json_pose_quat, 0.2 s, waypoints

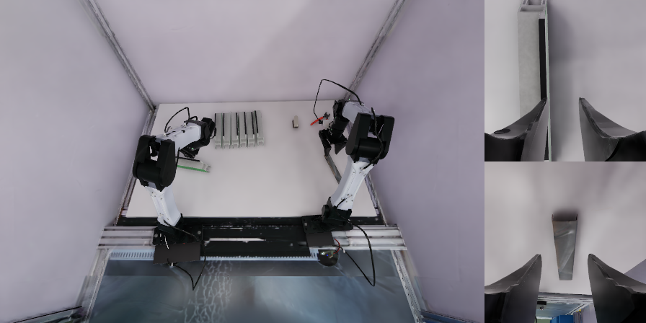R 327 -413 53, -8 0 -100, 15 -99 -1, 46. L 363 283 85, 25 72 -65, 96 -28 5, 27. Camera -145 29 852, 49 -1 -87, -7 -100 -3
{"right": {"position": [0.327, -0.413, 0.053], "rotation": [0.002, -0.996, -0.077, 0.040], "gripper": 0.046}, "left": {"position": [0.363, 0.283, 0.085], "rotation": [0.234, -0.720, -0.551, -0.350], "gripper": 0.027}}

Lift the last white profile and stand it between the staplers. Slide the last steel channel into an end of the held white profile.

{"right": {"rotation": [0.001, -0.996, -0.078, 0.039], "gripper": 0.048}, "left": {"position": [0.347, 0.297, 0.080], "rotation": [0.267, -0.726, -0.535, -0.340], "gripper": 0.028}}
